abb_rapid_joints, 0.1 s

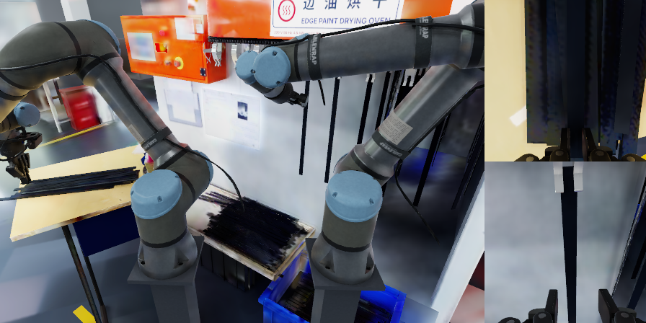R joints -20 -62 -128 -104 34 121, 408 -143 298, 70 -52 -49, -61 -79 -2, 40. L joints -16 -127 -85 -57 90 146, 324 850 39, 0 0 -100, -95 -30 0, 14. Camera -552 -14 577, 88 6 -46, 5 -100 -2
T_ROB_R: MoveAbsJ [-19.9,-62.2,-127.7,-104.3,34.1,120.7], vmax, fine, tool0;
T_ROB_R: g_MoveTo 40.0;
T_ROB_L: MoveAbsJ [-16.3,-126.7,-84.9,-56.9,90.3,145.7], vmax, fine, tool0;
T_ROB_L: g_MoveTo 14.1;

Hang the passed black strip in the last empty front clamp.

T_ROB_R: MoveAbsJ [-25.0,-66.1,-122.4,-99.6,46.8,123.0], vmax, fine, tool0;
T_ROB_R: g_MoveTo 40.5;
T_ROB_L: MoveAbsJ [-16.8,-122.1,-83.5,-63.3,89.6,145.7], vmax, fine, tool0;
T_ROB_L: g_MoveTo 0.0;
